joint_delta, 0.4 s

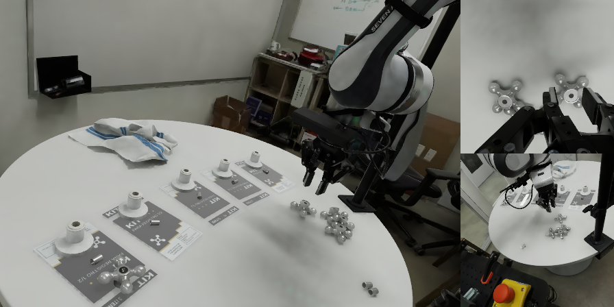R joints -12 39 -10 -122 18 160 70, 505 -215 90, 0 2 -100, 96 -28 0, 33. Camera 380 460 403, 43 -81 -41, -80 -55 25

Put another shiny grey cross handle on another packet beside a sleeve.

R478531497536515503522501
